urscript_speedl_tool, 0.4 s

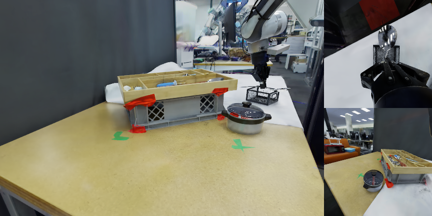R 486 237 900, 21 97 -10, -78 11 -61, 7. Camera 315, -1 35 94, 100 4 0

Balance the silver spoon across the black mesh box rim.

speedl(in_tool([-0.001, 0.001, 0.001, -0.01, 0.00, 0.01]), a=5)
rq_move(157)
